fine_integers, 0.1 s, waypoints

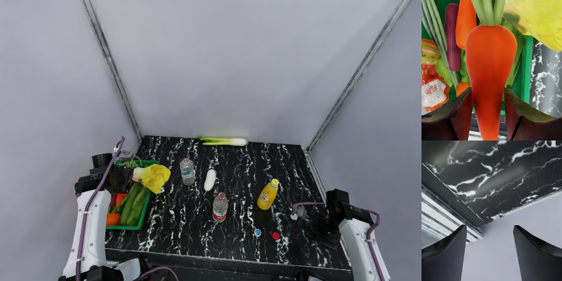R 164 -403 127, 9 -7 -99, 89 -45 11, 52. L 271 420 221, 58 17 -80, 4 -98 -19, 32. Camera -64 42 868, 70 4 -72, 7 -100 1
16424,-40278,12715,25840,15875,609,5172,27075,41957,22097,-28116,343,-9004,3189

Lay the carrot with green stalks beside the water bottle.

16474,-40278,12726,25764,15984,671,5204,25444,35928,27245,-28424,700,-9914,0
